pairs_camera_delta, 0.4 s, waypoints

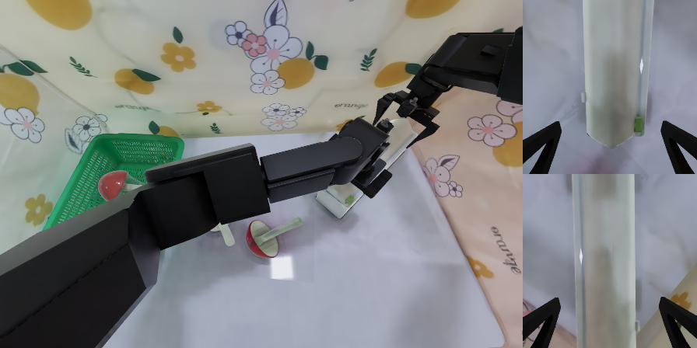R 346 -109 612, -29 69 67, -67 -64 37, 99. L 205 1 548, 20 33 92, 69 62 -37, 99. Base. Camera 610, -1 -51 -86

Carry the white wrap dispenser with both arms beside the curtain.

R: position x=-1 y=-3 z=-4 rotation rx=+0.1 ry=-0.2 rz=-0.1 grip=+1 | L: position x=+1 y=-10 z=-6 rotation rx=+0.8 ry=+0.3 rz=+0.0 grip=+1 | base forward=+0 left=+0 turn_left=+0.0
